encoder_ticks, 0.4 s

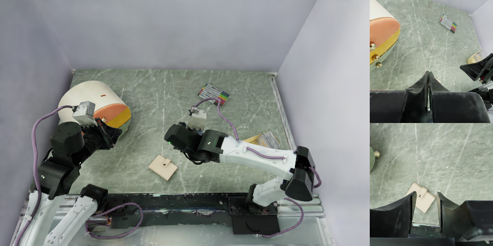R joints 67 82 70 -47 39 63, 205 -21 187, 73 13 -67, -3 -97 -23, 36. L joints -19 31 52 -42 5 -28, 192 205 287, 86 -39 -34, -20 -86 47, 0. Camera -180 10 948, 52 -4 -85, -1 -100 4
2815,2985,2849,1518,2487,2768,36,1833,2397,2643,1573,2103,1727,0

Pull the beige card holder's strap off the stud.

2806,3168,2991,1353,2367,3008,36,1833,2397,2643,1573,2103,1727,0
